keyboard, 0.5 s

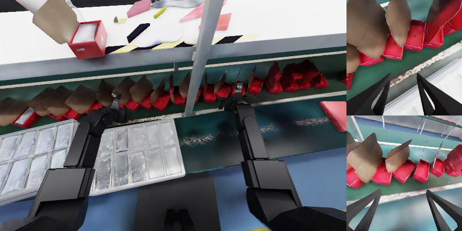R 312 503 394, 13 51 85, 98 -18 -5, 99. L -255 535 326, 23 76 61, 95 -2 -32, 57. Base. Camera 639, 0 87 50, 100 0 0

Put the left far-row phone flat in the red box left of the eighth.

L> a39 r5 s47 k5 q11 j1
